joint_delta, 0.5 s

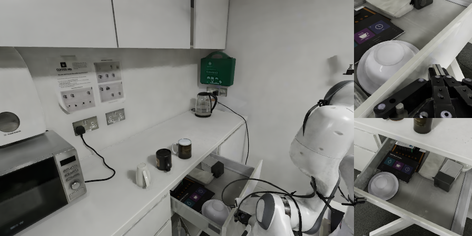R joints 56 20 -13 -149 -81 127 -14, 391 118 -97, 58 -62 -53, -73 -68 0, 0. Camera 225 763 612, 61 -71 -36, -76 -65 -2

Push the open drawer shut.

R404614426684318604439501
